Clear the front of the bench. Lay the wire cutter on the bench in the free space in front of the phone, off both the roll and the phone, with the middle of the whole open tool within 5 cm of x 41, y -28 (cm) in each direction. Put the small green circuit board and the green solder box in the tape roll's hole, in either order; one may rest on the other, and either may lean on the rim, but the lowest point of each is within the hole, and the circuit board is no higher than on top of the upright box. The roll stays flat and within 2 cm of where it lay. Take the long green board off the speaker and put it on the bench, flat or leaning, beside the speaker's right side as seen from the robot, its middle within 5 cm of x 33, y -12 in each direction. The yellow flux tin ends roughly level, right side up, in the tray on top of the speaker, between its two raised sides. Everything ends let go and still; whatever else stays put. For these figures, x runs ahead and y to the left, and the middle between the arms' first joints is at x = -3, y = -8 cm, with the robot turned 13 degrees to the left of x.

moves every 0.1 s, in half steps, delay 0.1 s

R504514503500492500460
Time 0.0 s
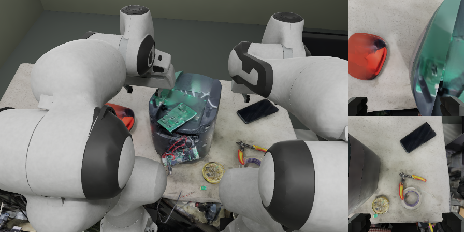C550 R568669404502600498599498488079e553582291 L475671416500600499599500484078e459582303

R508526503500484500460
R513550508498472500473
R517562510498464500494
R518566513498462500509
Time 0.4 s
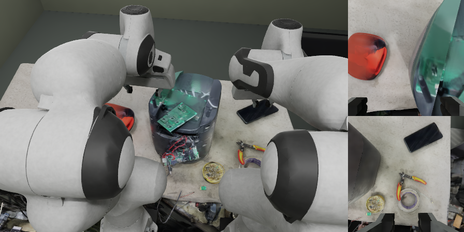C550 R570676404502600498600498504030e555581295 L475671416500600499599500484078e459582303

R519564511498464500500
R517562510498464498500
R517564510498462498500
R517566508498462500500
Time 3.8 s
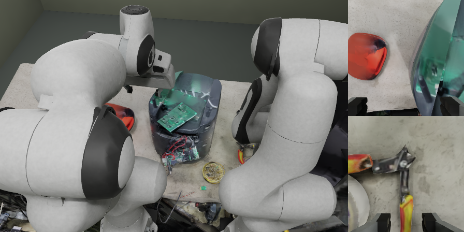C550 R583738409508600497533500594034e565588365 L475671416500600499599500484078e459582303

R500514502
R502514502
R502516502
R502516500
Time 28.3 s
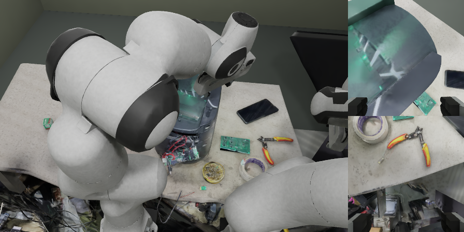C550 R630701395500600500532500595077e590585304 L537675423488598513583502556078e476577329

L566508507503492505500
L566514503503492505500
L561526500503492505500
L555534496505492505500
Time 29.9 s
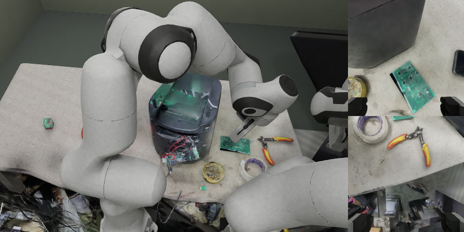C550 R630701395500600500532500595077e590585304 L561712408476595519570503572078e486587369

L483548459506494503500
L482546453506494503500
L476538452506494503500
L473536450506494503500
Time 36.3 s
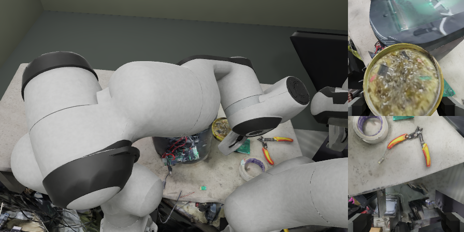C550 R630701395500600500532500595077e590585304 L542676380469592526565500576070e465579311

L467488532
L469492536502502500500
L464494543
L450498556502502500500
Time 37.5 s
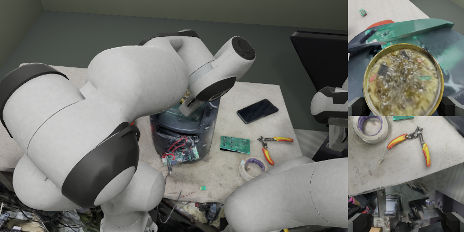C550 R630701395500600500532500595077e590585304 L518673408470592526567501574070e463580310

L471510534
L483506522
L495510507500502500500
L500516502
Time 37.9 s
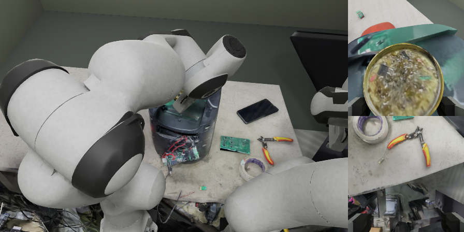C550 R630701395500600500532500595077e590585304 L513675413470592527567501574070e464579312

L497522504
L497518506
L497512504
L497512504
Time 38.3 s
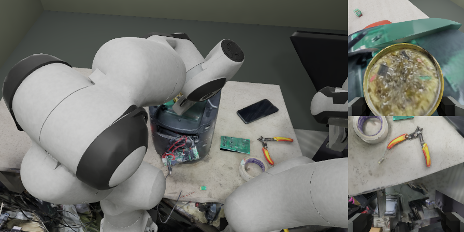C550 R630701395500600500532500595077e590585304 L513679414470592526568501574070e465578314

L497514504
L497512504
L498506502
L500502500
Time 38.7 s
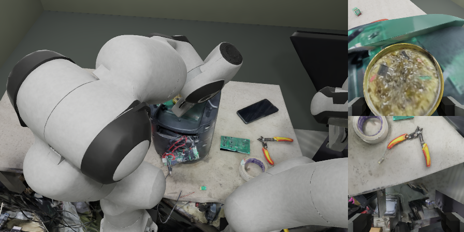C550 R630701395500600500532500595077e590585304 L513681414470592526568501574070e466578316

L500500500502500498514
L500500500502500500508
L498500500500500500507
hold
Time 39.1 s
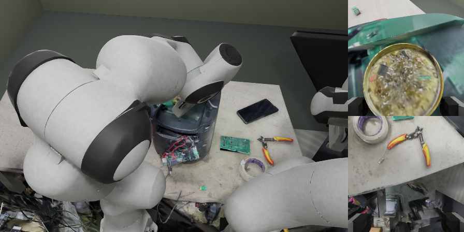C550 R630701395500600500532500595077e590585304 L513682415470592527568500573076e466578316

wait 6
L507480493
L514460486500502500500
L496444487496508497495
L470446496494512497495
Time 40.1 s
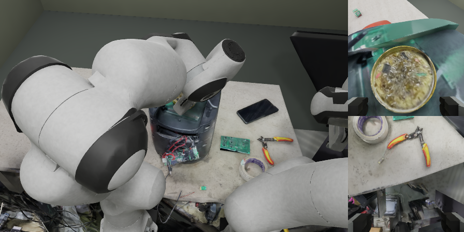C550 R630701395500600500532500595077e590585304 L514676413471592527569500572076e464579312

L440476510494512497493
L436500511496510497493
L434516511496508497493
L431510517498508498493
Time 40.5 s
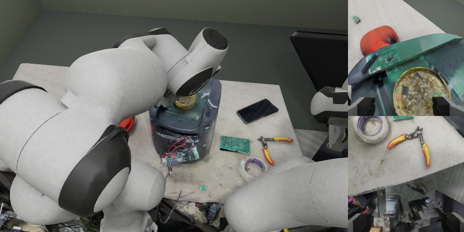C550 R630701395500600500532500595077e590585304 L503672414475593525574502567058e459581305

L433506515498510500500
L433506515498510498494
L433508515496508497506
L431508515496508497500
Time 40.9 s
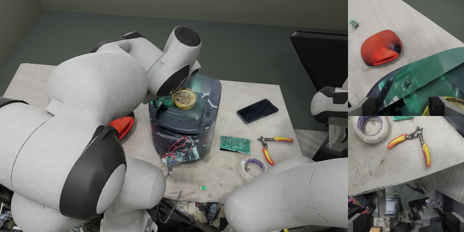C550 R630701395500600500532500595077e590585304 L489673417478594524578503562052e457583302

L433508515498508498500
L433508515498510498500
L434512513498510500500
L433514515498508500500
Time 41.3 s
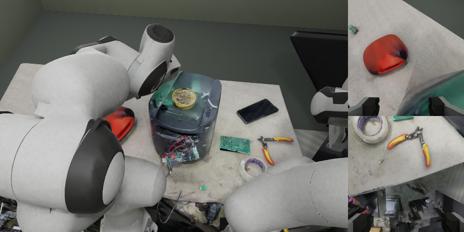C550 R630701395500600500532500595077e590585304 L475675420481595523582503557052e456583301

L435516515498508498500
L435518517496508497500
L435522515496510499500
L435524515496510499500
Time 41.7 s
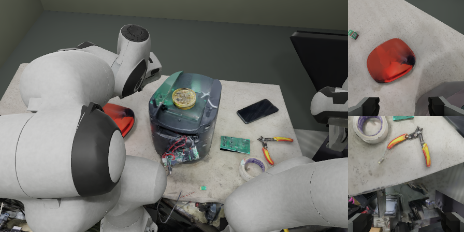C550 R630701395500600500532500595077e590585304 L461678422483596522585503552052e455582303

L435526515498508498500
L437528516498508498500
L437530516496508499500e486488544
L440532514496508499500e483488550
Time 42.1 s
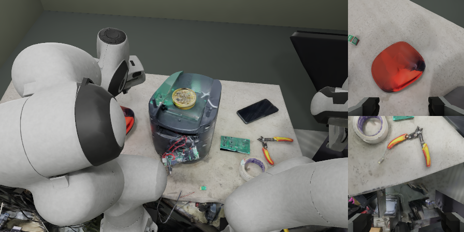C550 R630701395500600500532500595077e590585304 L448683425486597520588503547052e455580310

L439532516496510499500
L442536514498510498500
L440536514498508498500
L440536514496508499500
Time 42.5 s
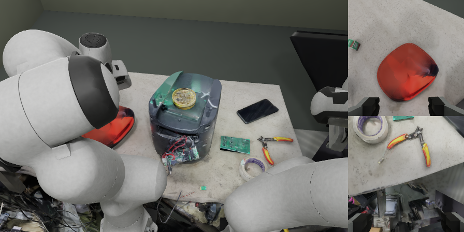C550 R630701395500600500532500595077e590585304 L436689427488598519591503541052e452578320

L442534514496508499500
L443534516496508497500
L442536514498508498500
L442536514496508497500
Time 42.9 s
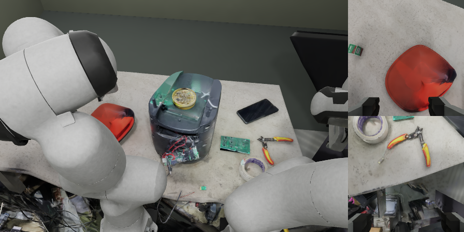C550 R630701395500600500532500595077e590585304 L423696429490598517593503536052e451577332

L441534516496510497500
L441534516496510497500
L440534514498508500500
L440536512496508499500
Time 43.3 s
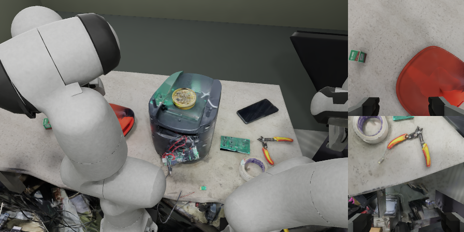C550 R630701395500600500532500595077e590585304 L411703431493599515596502529052e451578346

L439536516496508499500
L439534518496508497500
L442536514496508497500
L440534512496508497500
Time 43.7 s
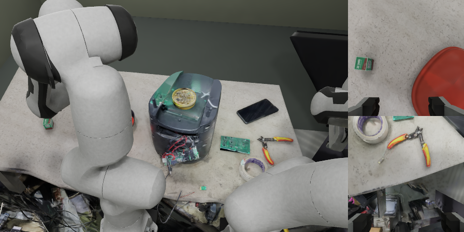C550 R630701395500600500532500595077e590585304 L399710434495599512597502524052e456582364

L438534514496508499500
L439536516496508499500
L440536514496510497500
L440536512496510497500
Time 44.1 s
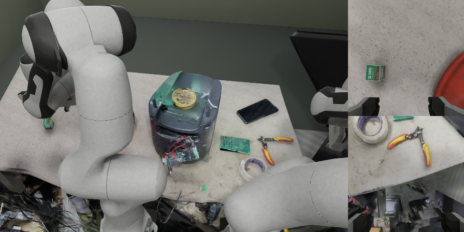C550 R630701395500600500532500595077e590585304 L386717436496599510598502517052e453588376

L444532512496508497500
L454528514496506499500
L464524511
L479514505
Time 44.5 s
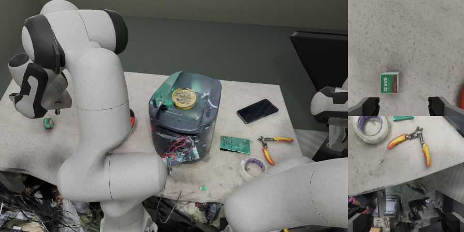C550 R630701395500600500532500595077e590585304 L376723438498600508599501512052e448595384

L484512502500502498500
L483512504498504498500
L479514505
L481514503
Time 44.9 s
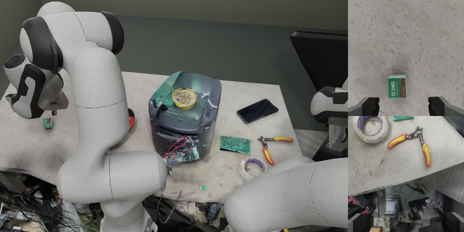C550 R630701395500600500532500595077e590585304 L372725438499600507599500511052e445597386

L487510504498502500500
L488510502
L486510502498502500500
L488512502
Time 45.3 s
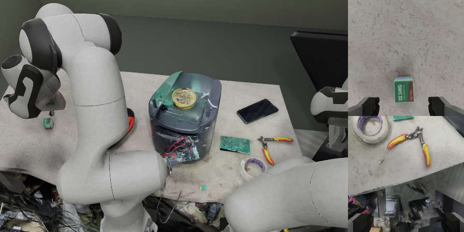C550 R630701395500600500532500595077e590585304 L369726439500600507600500510052e443599388

L492508501
L496504501
hold
hold
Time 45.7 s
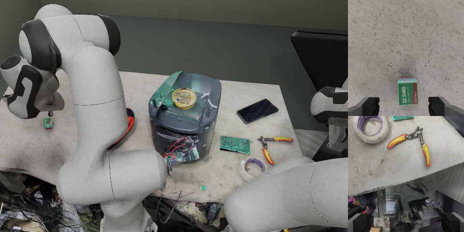C550 R630701395500600500532500595077e590585304 L368727439500600506600500509052e442600389

hold
L502512500500498500500
L504520499500494500500
L504530499500492502500
L504530499500492502500
L504526501500494500500
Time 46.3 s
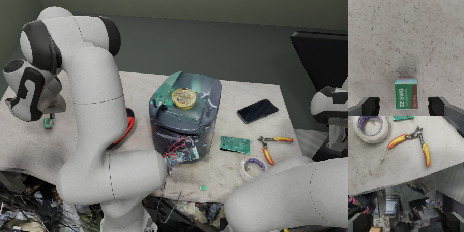C550 R630701395500600500532500595077e590585304 L369731439499600506599500513052e442602391

L502518500502494500500
L498514502
L500514502
L500516502
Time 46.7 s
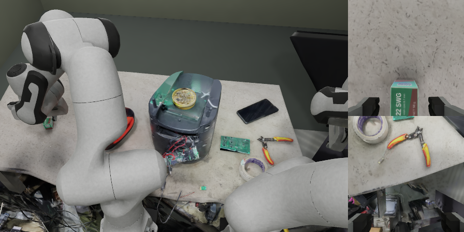C550 R630701395500600500532500595077e590585304 L370735439499600506599500516052e441604392

L498516502
L498516500
L498508502500500500495
L498502502500500500495
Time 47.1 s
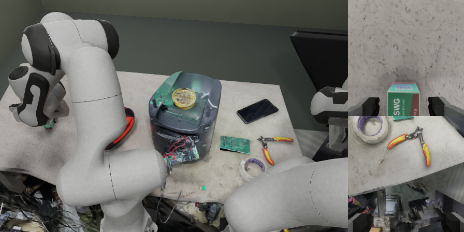C550 R630701395500600500532500595077e590585304 L370738439499600506599500516052e440606394

L498498502500500500495
L500500498500500500495
L500500498500500500495
L500500498500500500495
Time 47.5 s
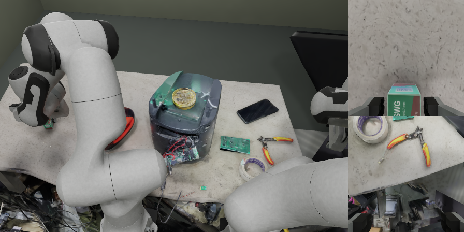C550 R630701395500600500532500595077e590585304 L369738439499600506599500516037e440606394

L500500500500500500495
L500500500500500500495
L500500500500500500495
L500500500500500500495
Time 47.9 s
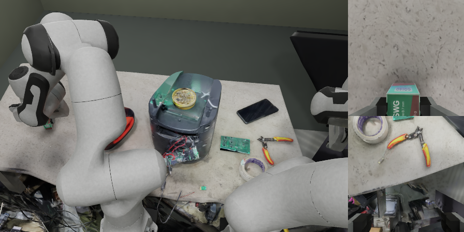C550 R630701395500600500532500595077e590585304 L369738439499600506599500516029e440606394

L500500500500500500495
L500500500500500500495
L500500500500500500495
L500500500500500500495
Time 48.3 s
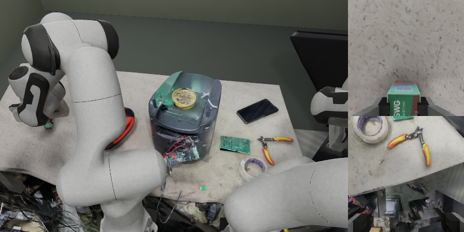C550 R630701395500600500532500595077e590585304 L369738439499600506599500516024e440606394

L500500500500500500508
hold
hold
hold
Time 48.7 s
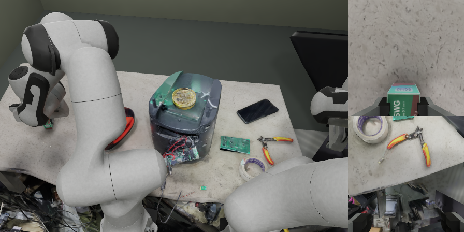C550 R630701395500600500532500595077e590585304 L369738439499600506599500516024e440606393

L504468501
L506438501500498500500
L540412500500496500500
L569414497500494500500
L593426497
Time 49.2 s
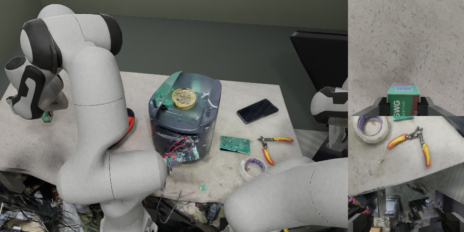C550 R630701395500600500532500595077e590585304 L374726440499600507598499518024e445598387

L593432499500496502500
L591432498500494502500
L593432499500494502500
L595432499
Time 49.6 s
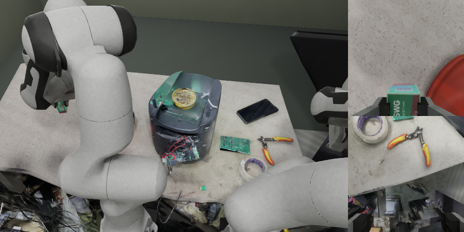C550 R630701395500600500532500595077e590585304 L393712440498600507598500521024e454586372

L593434497500496500500
L589432496500494500500
L591432496500494500500
L591434498500494500500
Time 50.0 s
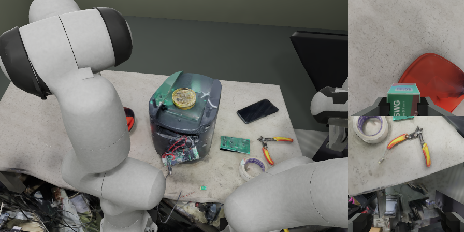C550 R630701395500600500532500595077e590585304 L413698441498600507597500524024e454578352

L593434499
L593436501500494502500
L593436499500494502500
L577450497
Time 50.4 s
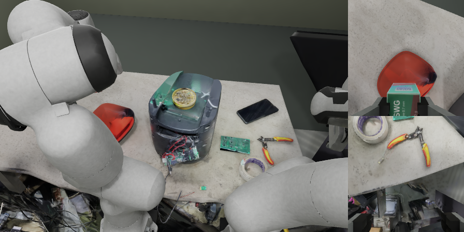C550 R630701395500600500532500595077e590585304 L432684441498600508596500527024e450577335

L566462493500496500500
L557468494
L564470493500496502500
L566470491
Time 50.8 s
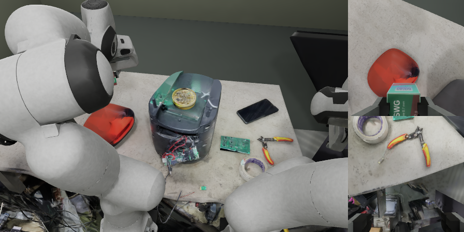C550 R630701395500600500532500595077e590585304 L446676440498600508596500530024e449577327

L564474489500496500500
L564478487
L567482485500496500500
L569484485
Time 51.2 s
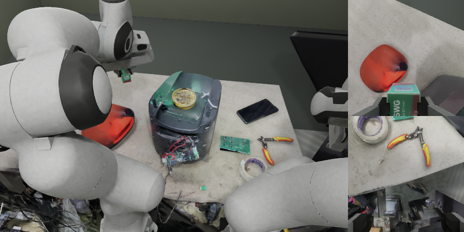C550 R630701395500600500532500595077e590585304 L460671438497600508595500532024e449578323

L569486483500496500500
L568488479
L566492479
L568494479500496500500
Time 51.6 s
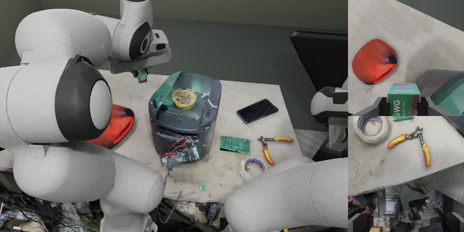C550 R630701395500600500532500595077e590585304 L474668435497600508594501533024e450578321

L568496477
L566496475500496500500
L566496477
L566496477500496498500
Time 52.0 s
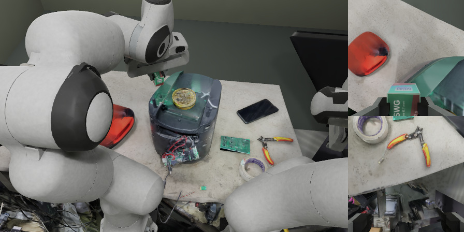C550 R630701395500600500532500595077e590585304 L488668431496600508594501535024e450578320

L568498477
L566498477500496500500
L566498479
L568498479
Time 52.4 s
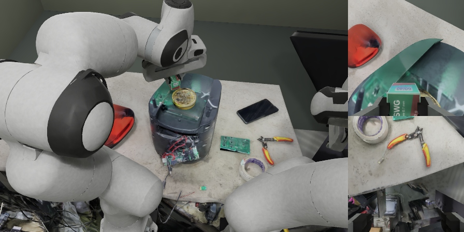C550 R630701395500600500532500595077e590585304 L501667426496600509593500537024e452578320

L569498481498496500500
L568498479
L567496481500496500500
L568496479
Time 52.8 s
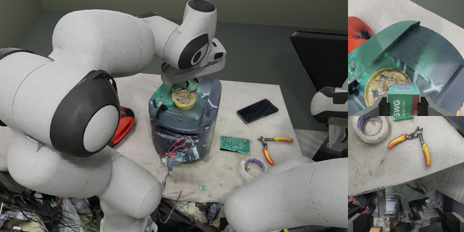C550 R630701395500600500532500595077e590585304 L515667421496600509592500539024e454577323

L568498479500496500500
L568500479
L568504479500496500500
L568508477
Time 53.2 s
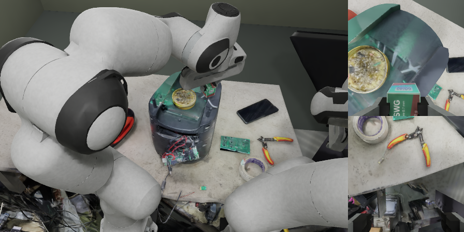C550 R630701395500600500532500595077e590585304 L529667417496600509591500541024e458576325

L566510475500496500500
L564518475
L560524474500496500500
L558530476
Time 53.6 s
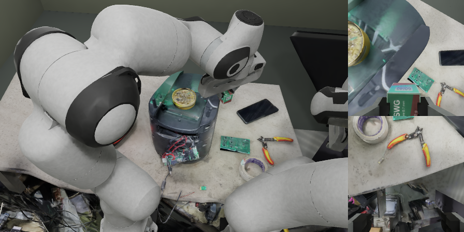C550 R630701395500600500532500595077e590585304 L542670411495599509590500543024e463576330

L554536475500496500500
L550540475500494500500
L546544474
L542550474
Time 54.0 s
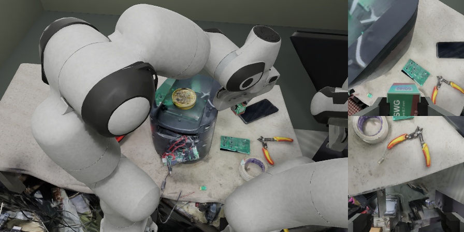C550 R630701395500600500532500595077e590585304 L553677406495600509589501545024e469576335

L536554475502496500500
L534556476
L530558476502496500500
L528560476
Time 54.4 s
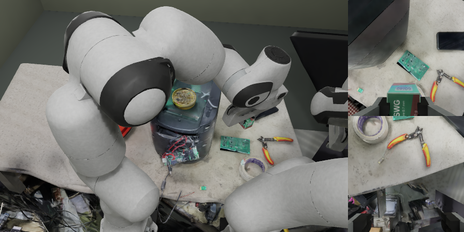C550 R630701395500600500532500595077e590585304 L560689400495599509588501547024e476577341

L526560475
L526560475500496498500
L526560475
L526560475502496500500
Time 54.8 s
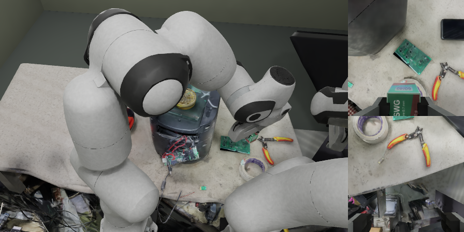C550 R630701395500600500532500595077e590585304 L565701395495599509587500549024e484580347

L528560476
L529560478
L527560478500496500500
L521564483
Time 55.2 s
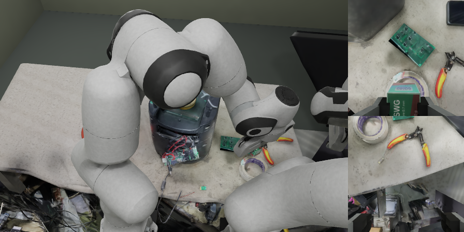C550 R630701395500600500532500595077e590585304 L570714389494599509586501551024e492584354

L518564486
L516562490
L511540493
L506530499
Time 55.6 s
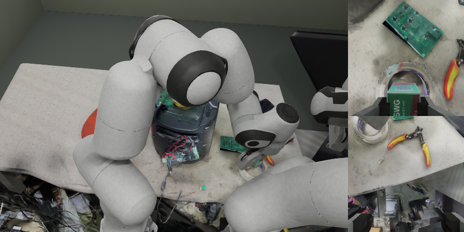C550 R630701395500600500532500595077e590585304 L573726386494599509586501552024e501590360

L502526502
L502534500e517520523
L504530501e515518520
L504520503
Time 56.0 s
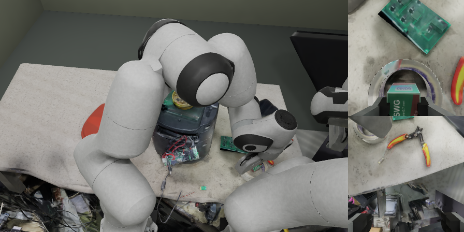C550 R630701395500600500532500595077e590585304 L573732386493599509586501552024e505593363

L502514500
L502516498
L502516500
L502516502
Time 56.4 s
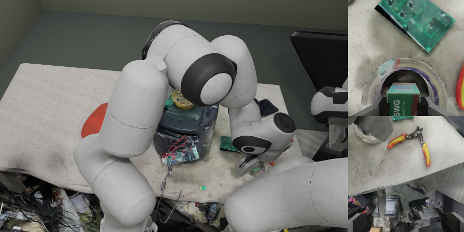C550 R630701395500600500532500595077e590585304 L573736386494599509586501552024e506595365

L502512500
L504506501
L504504501
L502502500502498498516
